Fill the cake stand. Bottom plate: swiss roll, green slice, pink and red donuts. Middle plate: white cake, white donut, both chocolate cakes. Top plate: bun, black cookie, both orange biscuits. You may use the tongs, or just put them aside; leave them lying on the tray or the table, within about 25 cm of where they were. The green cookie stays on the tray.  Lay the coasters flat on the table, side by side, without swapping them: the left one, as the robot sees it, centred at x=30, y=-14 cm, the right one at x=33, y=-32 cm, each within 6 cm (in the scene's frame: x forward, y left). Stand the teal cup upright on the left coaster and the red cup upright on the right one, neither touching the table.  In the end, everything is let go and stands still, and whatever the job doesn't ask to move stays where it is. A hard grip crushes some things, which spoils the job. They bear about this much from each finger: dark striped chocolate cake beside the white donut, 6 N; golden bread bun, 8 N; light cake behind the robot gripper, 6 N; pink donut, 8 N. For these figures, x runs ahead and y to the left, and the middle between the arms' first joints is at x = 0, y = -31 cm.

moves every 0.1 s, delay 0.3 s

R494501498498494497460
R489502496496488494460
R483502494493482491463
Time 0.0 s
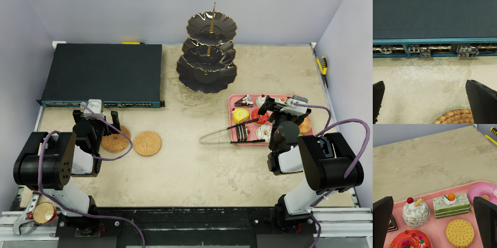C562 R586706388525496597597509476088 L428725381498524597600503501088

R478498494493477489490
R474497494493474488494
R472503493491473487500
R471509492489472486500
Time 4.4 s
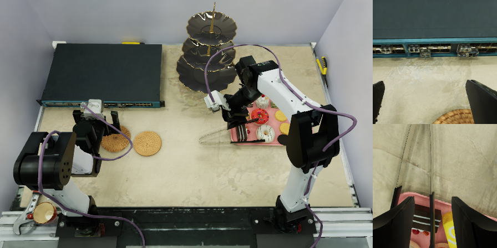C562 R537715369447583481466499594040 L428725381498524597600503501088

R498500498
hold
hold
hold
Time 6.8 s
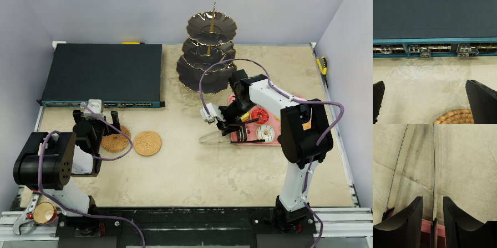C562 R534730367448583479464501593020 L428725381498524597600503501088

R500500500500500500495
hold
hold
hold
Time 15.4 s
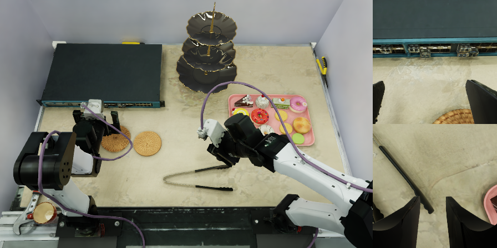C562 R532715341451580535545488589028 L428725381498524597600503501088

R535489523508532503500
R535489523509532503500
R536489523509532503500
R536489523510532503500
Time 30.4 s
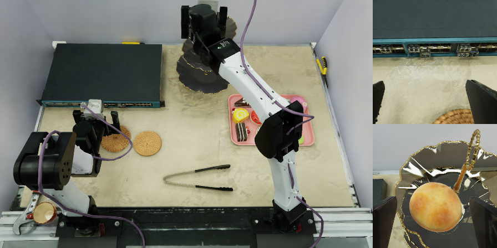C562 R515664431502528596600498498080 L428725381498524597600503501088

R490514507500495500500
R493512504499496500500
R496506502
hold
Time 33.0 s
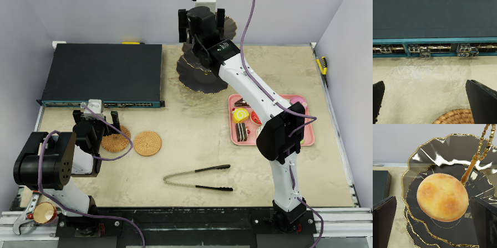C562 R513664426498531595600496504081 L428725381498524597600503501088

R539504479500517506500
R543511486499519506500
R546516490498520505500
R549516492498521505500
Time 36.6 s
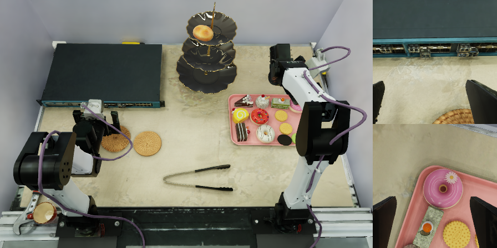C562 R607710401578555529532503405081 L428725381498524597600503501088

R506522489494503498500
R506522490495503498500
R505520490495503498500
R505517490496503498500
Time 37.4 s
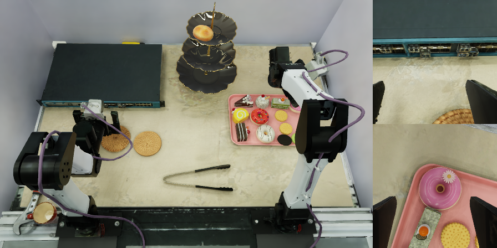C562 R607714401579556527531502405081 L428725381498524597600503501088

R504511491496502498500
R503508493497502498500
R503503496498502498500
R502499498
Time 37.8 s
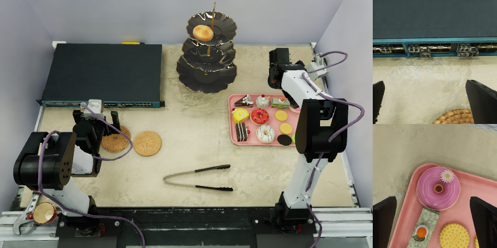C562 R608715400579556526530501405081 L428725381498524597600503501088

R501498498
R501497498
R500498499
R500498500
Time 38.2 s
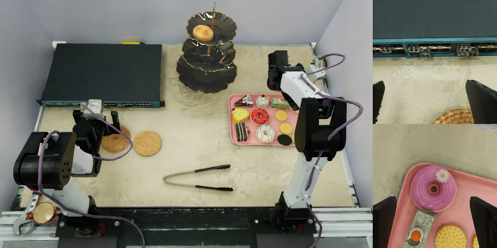C562 R608717399580555523529499404081 L428725381498524597600503501088

R499498501
R499498501
R499498502
R499497502
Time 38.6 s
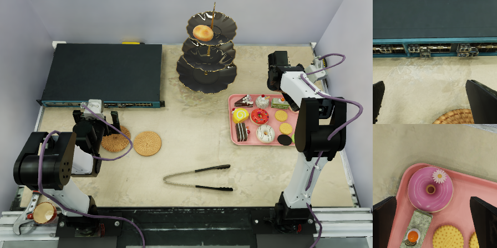C562 R609717398580555522528498404081 L428725381498524597600503501088

R499497502
R507506504
R515515506
R517525506
R515535504
R506537502
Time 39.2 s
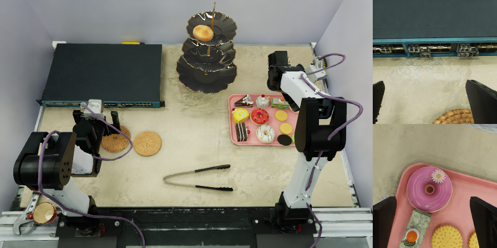C562 R609717398580555522528498404081 L428725381498524597600503501088

R500531503500497501500
R498524504501497501500
R497520504501497502500
R497520503501497502500
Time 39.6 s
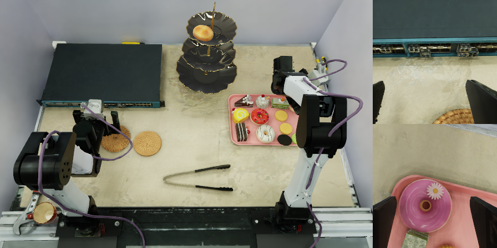C562 R614725398581554520526497403081 L428725381498524597600503501088

R497522501500497502500
R497519499499497502500
R497515500499497502500
R496511500499498502481
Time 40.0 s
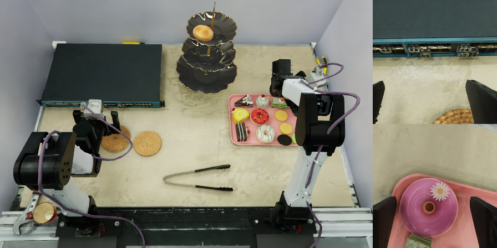C562 R614728399582554522526499404081 L428725381498524597600503501088

R496510499499498502481
R496511499499498502486
R497510499499498502500
R497510499499498502500
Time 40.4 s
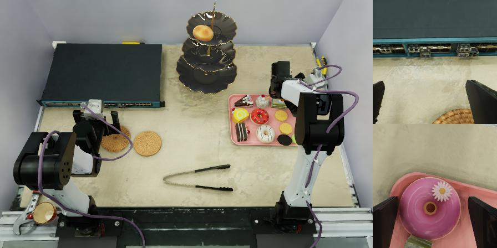C562 R614730400582554522527499404070 L428725381498524597600503501088

R497509499499498502500
R497501499498498502500
R497494499498498502500
R498482499
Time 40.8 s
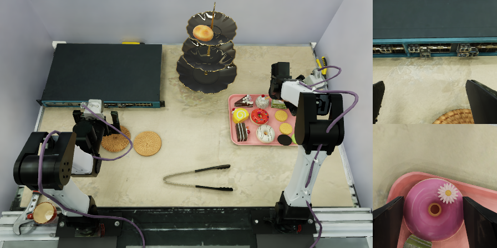C562 R614731400582553522527499404063 L428725381498524597600503501088

R498472499
R498461499
R498451500
R499453502
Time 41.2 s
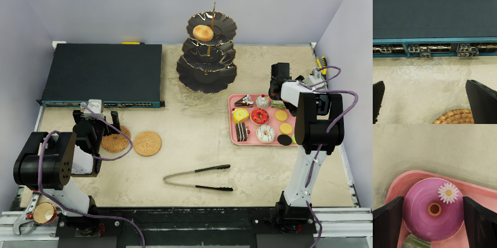C562 R614732399581554523528498404063 L428725381498524597600503501088

R500458503504500500500
R501467502504501500500
R501474501503501500500
R501474503504500500500
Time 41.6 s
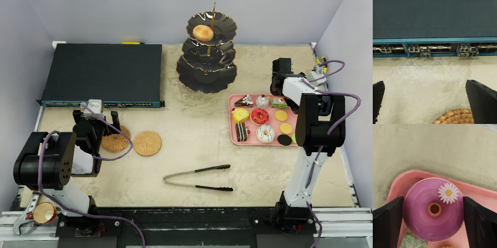C562 R614727399580556521529495404063 L428725381498524597600503501088

R500474504505500499500
R500476505506500499500
R500480504505500499500
R501489502
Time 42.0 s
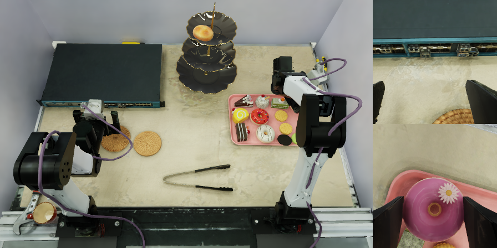C562 R614725398580557521529494404063 L428725381498524597600503501088

R502499499
R501504498
R501504498
R501504498
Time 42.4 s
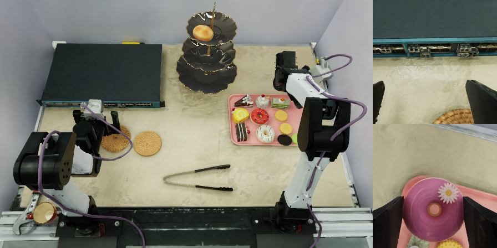C562 R613718400580555524529500404063 L428725381498524597600503501088

R501504498
R501504498
R501504498
R501504498
R501504498
R501504499
R490497492500497499500
R478489486500494498500
R468481482502491497500
R461467486506489496500
R461462487508488496500
R463466487508489496500
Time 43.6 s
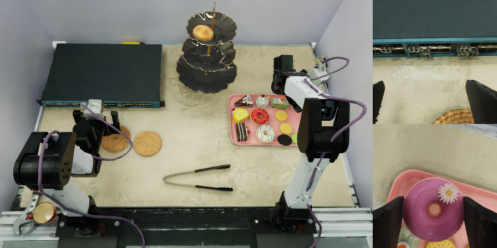C562 R611720396580556524532495405063 L428725381498524597600503501088

R463472487506489496500
R461476489506490496500
R459478490505490497500
R459479489505490497500
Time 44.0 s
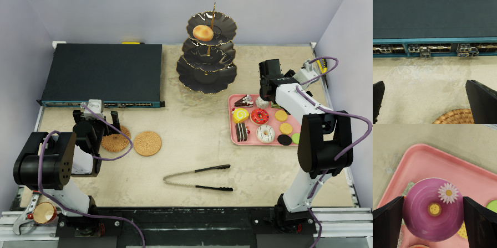C562 R598711391577551537544499410063 L428725381498524597600503501088

R459481489504491497500
R459483489504491497500
R458486491504492497500
R458485494505492497500
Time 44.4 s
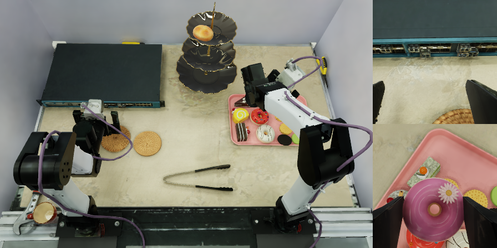C562 R584706389573547549556500417063 L428725381498524597600503501088

R457485498506493498500
R456485502507493498500
R454488506506493498500
R454495506505493498500
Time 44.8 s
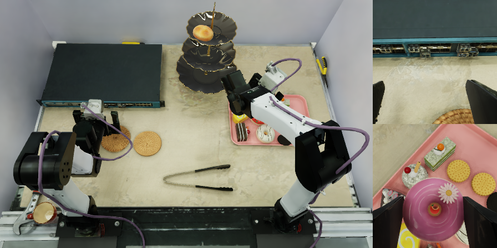C562 R571704386569543558565498424063 L428725381498524597600503501088

R454499508504493497500
R454500509504494498500
R454500512504494498500
R454501513504494498500
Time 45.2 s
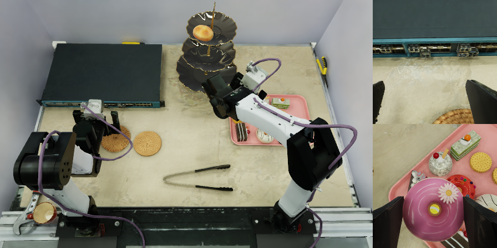C562 R556701387563539567572500431063 L428725381498524597600503501088

R455503514504494498500
R454504515504494499500
R453504517504494499500
R452504518504494499500
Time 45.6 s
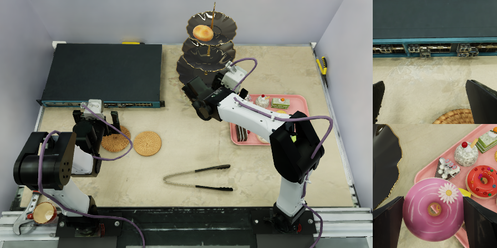C562 R542703390559536572578499437063 L428725381498524597600503501088

R451503518504494499500
R451504518504494499500
R451504517504493499500
R451505517504493499500
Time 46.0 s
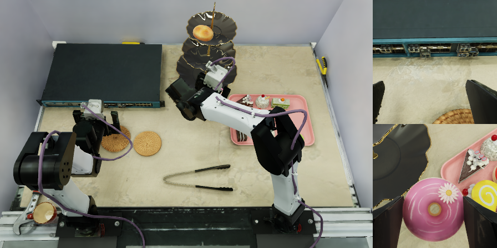C562 R529706394555534577582498442063 L428725381498524597600503501088

R451505517504493499500
R450504518505493499500
R455505523504493499500
R461505528504493499500
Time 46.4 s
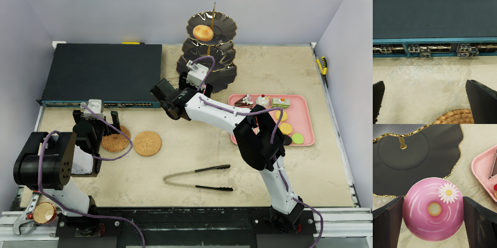C562 R516709398550531581585497448063 L428725381498524597600503501088

R476504535503495500500
R489503540503496501500
R500502543503498502500
R507502545502498504500
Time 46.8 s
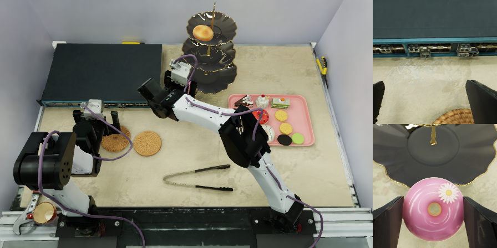C562 R504712404545528585589496454063 L428725381498524597600503501088

R502501536502497505500
R497503530501496505500
R493504525501495505500
R490506523501494505500
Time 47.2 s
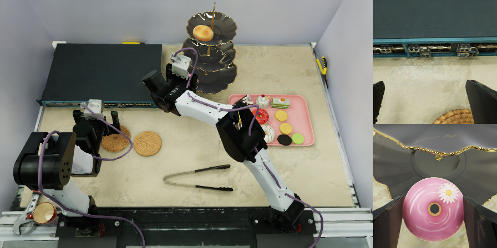C562 R507714415547525584588494453063 L428725381498524597600503501088

R491510520501495505500
R492510518501495505500
R492510516501496505500
R490507513501496506500
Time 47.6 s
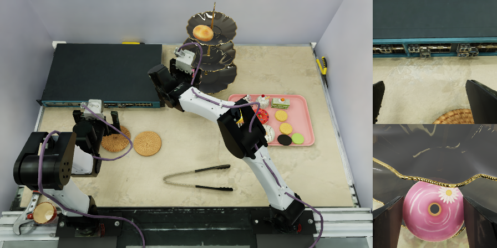C562 R509715420547525585588494453063 L428725381498524597600503501088

R489508511501496506500
R489508510501495506500
R489509511501496506500
R490509511501496505500
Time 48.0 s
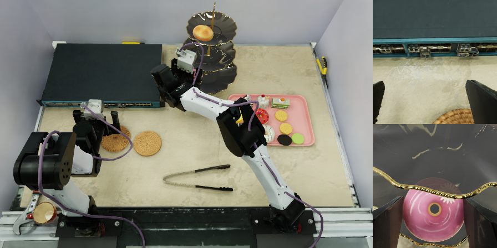C562 R510718422547525585588493453063 L428725381498524597600503501088

R491510509501496505519
R491507509501496505519
R490504508501496505514
R491504507500496505500
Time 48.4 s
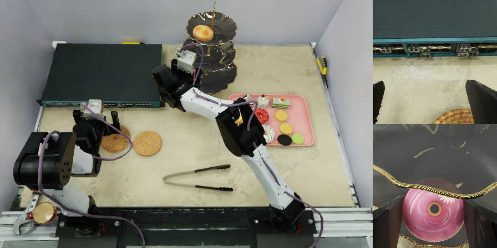C562 R510720423546526585588494453065 L428725381498524597600503501088

R491505507500496504500
R491505507500496504500
R492504506500497504500
R494502505500498503500
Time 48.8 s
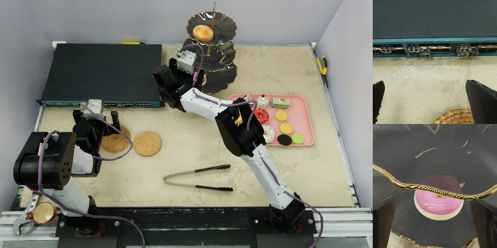C562 R510720424546525585588495454081 L428725381498524597600503501088

R496499503
R498497502
R499498500
R500498500
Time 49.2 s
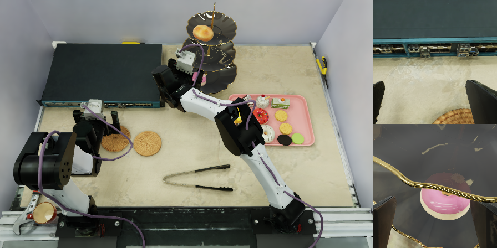C562 R508722425543527586590496456081 L428725381498524597600503501088

hold
hold
hold
R499491496
